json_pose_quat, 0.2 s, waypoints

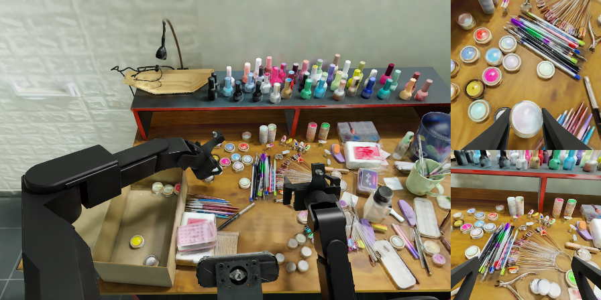R 446 -227 158, 95 1 -32, 1 -100 1, 99. L 557 10 100, 26 -57 -78, -91 -41 0, 33. Camera -42 19 855, 66 -4 -75, -9 -100 -2
{"right": {"position": [0.446, -0.227, 0.158], "rotation": [0.003, 0.812, 0.009, 0.583], "gripper": 0.099}, "left": {"position": [0.557, 0.010, 0.100], "rotation": [0.181, 0.791, -0.513, 0.280], "gripper": 0.033}}

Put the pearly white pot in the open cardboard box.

{"left": {"position": [0.537, 0.024, 0.133], "rotation": [0.181, 0.802, -0.487, 0.295], "gripper": 0.000}}
